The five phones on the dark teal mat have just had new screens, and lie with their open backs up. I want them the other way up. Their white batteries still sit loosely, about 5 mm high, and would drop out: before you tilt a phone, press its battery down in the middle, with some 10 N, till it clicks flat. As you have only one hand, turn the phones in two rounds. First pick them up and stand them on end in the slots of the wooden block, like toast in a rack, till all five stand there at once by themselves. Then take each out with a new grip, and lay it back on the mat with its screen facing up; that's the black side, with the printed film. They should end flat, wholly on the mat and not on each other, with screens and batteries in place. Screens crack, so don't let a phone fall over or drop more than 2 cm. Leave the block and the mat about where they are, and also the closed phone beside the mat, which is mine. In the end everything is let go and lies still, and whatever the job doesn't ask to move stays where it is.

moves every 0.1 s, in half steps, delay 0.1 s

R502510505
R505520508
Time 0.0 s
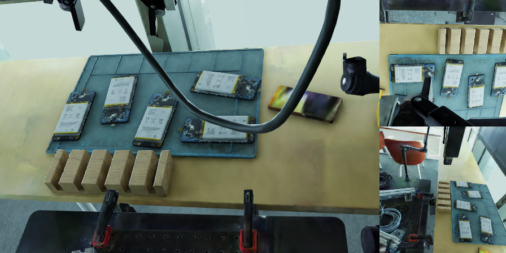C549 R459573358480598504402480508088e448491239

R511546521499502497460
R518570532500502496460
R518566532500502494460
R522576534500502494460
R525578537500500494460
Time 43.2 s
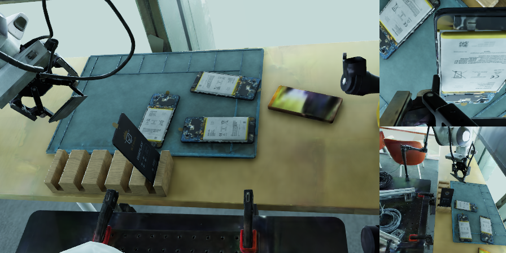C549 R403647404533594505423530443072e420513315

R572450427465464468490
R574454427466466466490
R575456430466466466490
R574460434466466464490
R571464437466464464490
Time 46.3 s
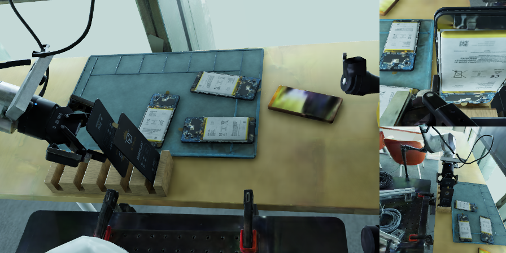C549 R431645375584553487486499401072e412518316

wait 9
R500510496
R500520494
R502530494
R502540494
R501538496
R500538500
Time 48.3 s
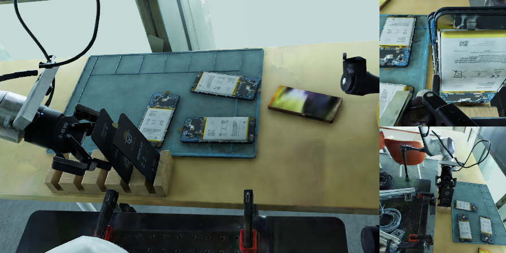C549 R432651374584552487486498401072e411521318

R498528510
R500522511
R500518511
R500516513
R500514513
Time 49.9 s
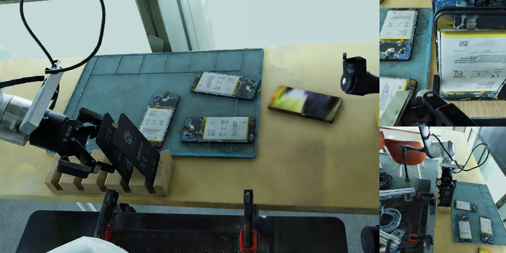C549 R432655375584553487486499401075e410523320

R489494500502500501510
R480490503509504499500
R470486506513508499500
R462484511524516498500
R458484514533522497500
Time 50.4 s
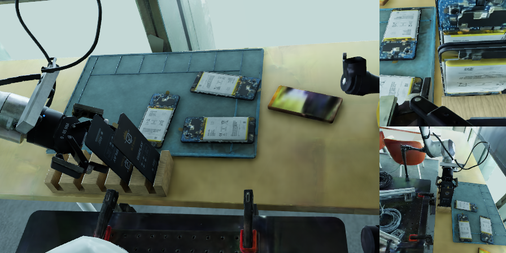C549 R430654377583554489484505401089e410523319

R461486518539530498500
R468492518540534500500
R475496521542538503500
R482502525541540505500
R486506531539542510500
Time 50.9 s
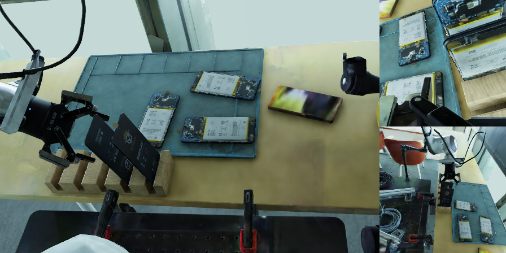C549 R424651383582557491469530410089e409524319

R489512534539542515500
R494518540538542518500
R500520540535544521500
R507524543531544526500
R513526545527546529500
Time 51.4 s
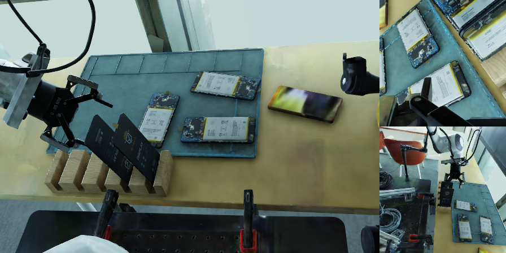C549 R424651391574566489447547430089e411524320

R517528545524546533500
R522528544522548534500
R523530541515548535500
R524530539510548536500
R523532536505548538500
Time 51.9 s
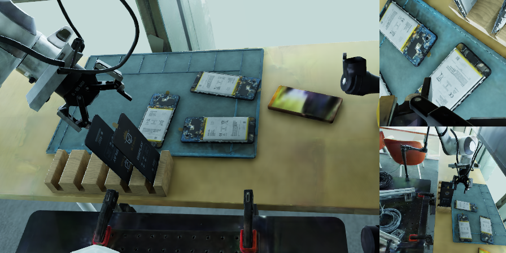C549 R430655400557580482422544455089e419524325

R521536536501548539500
R518540532496546539500
R514544531492546540500
R511544528485544539500
R509544522481544540500
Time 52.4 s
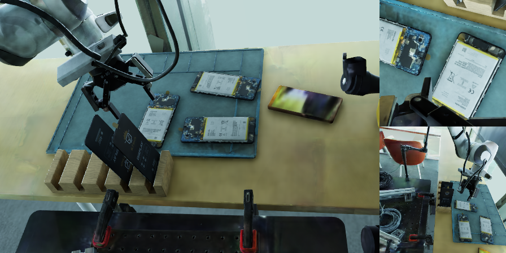C549 R438659406532590470405528484089e430528331

R504542518477542538500
R499540519473542537500
R494540517472542534500
R490538515474538531500
R484534515480528525500
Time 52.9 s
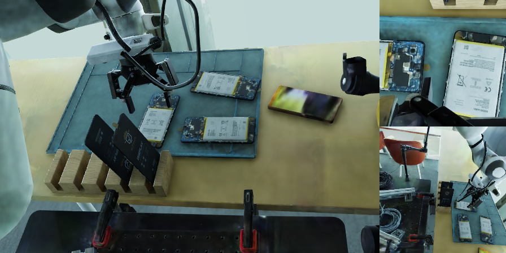C549 R443665408505588454401510510089e441539339

R480530514484520520500
R475526510487516517500
R474522507488514515500
R476518506491514514500
R478518507491512512500
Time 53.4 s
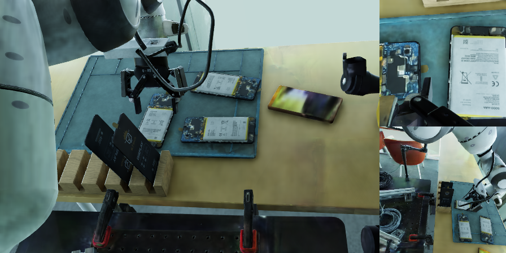C549 R444670409493584447402504520089e446550343

R481518506493512512500
R479514505494508511500
R478510502495508509500
R476504502497506507500
R474500501497506507500
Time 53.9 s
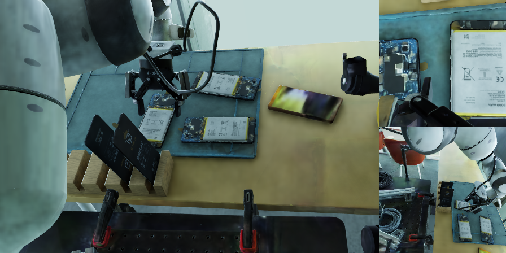C549 R445672410489583445403503523089e448555344

R476498502497504507500
R477498500497504507500
R481500499497504507500
R487502500498504506500
R496502500
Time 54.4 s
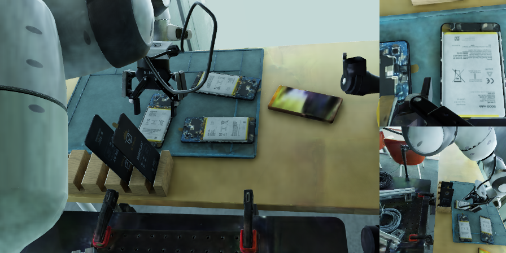C549 R442672410486582445403500525089e448556344

hold
hold
hold
hold
hold
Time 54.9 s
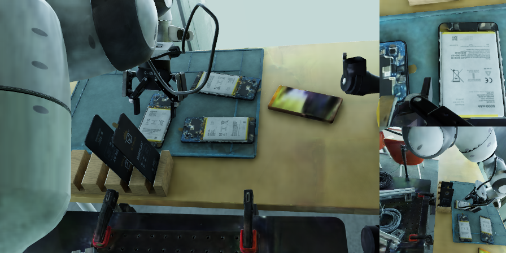C549 R442673410485582444403499526089e449558344

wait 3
R501506496
R500512496
R500518496
R500518496
R499514497
R499510502
R499506504
R500504504
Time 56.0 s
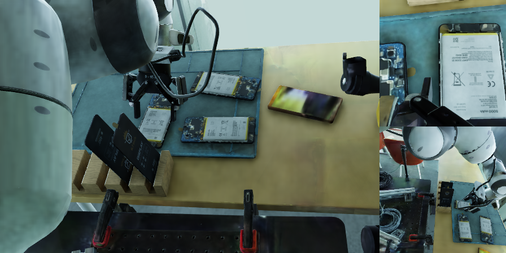C549 R442674409484581444403499526089e449558344

R500504504
R500504504
R500504504
R499504502
hold
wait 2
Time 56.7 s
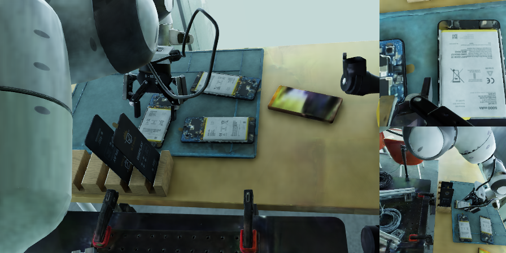C549 R442675410485582445403499526089e449558344

hold
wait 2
R503498499501500498460
R503498499500500500460
R503498499498500499460
R501494498498500499460
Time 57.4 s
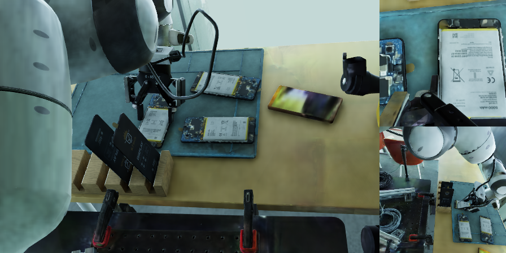C549 R442675410485582445403500526073e448558344

R501490498498500499460
R501484498498500499460
R496470499500506494460
R494456500500512489490
R487438501501524481490
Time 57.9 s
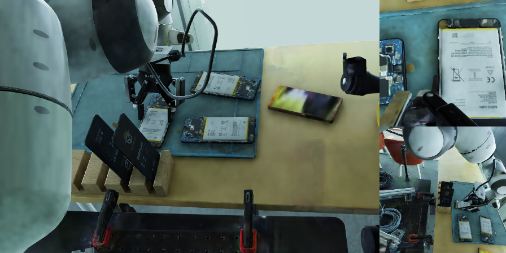C549 R442674410485582445404501527072e448557344

R483424500503532474490
R478418496504538467490
R472414490505540463490
R466416481504540461490
R464418476505540459490
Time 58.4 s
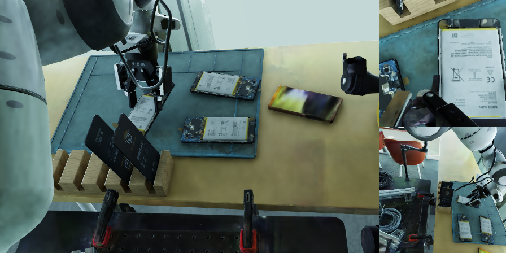C549 R437665413489586450413515546072e443548342

R462420471505538457490
R461422468508536456490
R460424464509534454490
R463426461507532452490
R467428456509530448490
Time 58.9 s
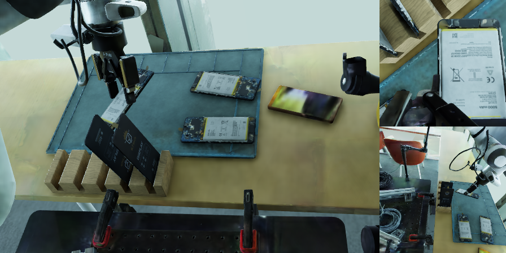C549 R427654411500589455433533566072e433535336

R472432455511528447490
R475436452511524447490
R476440450514522445490
R479444447514520445490
R482448446517520444490
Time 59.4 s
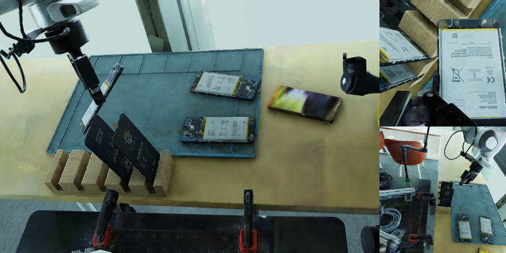C549 R418645404520589459459545579072e421527328

R487452444518518445490
R492454441518516445490
R498458442518514445490
R503460439520514446490
R509466441522512446490
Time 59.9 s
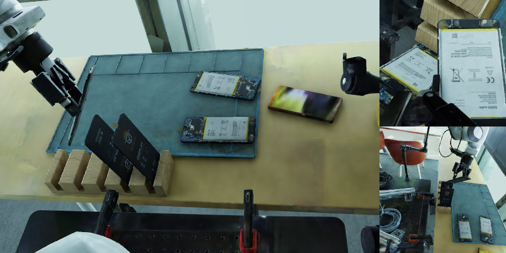C549 R412641395544583466484544588072e410523319

R513468443525512445490
R517474444527510446490
R520476448527508446490
R526484452528508447490
R531488458530506447490
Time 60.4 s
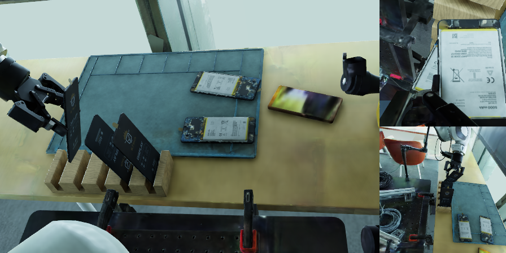C549 R410641385565571474503531595072e401523312

R533496468532504450490
R535498475529502455490
R532496484525502462490
R531492492519500471490
R528490500515500476490
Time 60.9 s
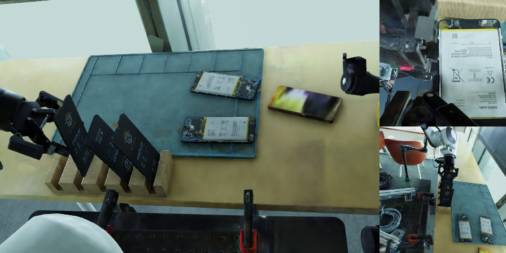C549 R413644377580557483513511598072e393526306

R527488502514498480490
R525490503511498481490
R523490502511496483490
R520492503507496486490
R515488506504496489490
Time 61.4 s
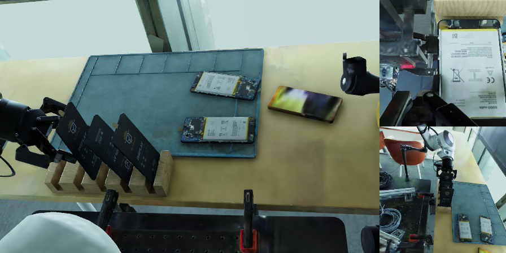C549 R416646375585551485516502599072e391528304

R511486511503496491490
R510484512503494493490
R510482514500494494490
R508482514500494494490
R508484514500494494490
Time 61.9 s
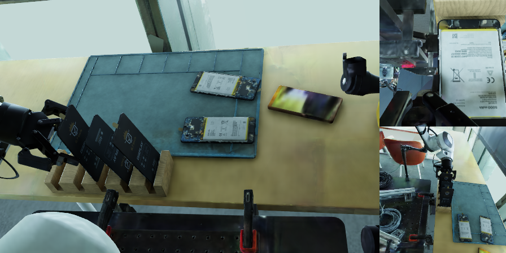C549 R417646375586550486516500599072e390529304

R507486511500496496490
R504490506
R502492501
R501494498
R499496497
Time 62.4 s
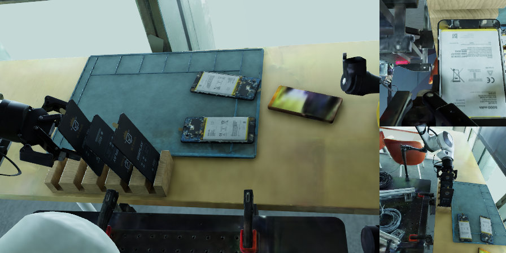C549 R418645377587548488514499599072e390529304

R499496497
hold
hold
hold
hold
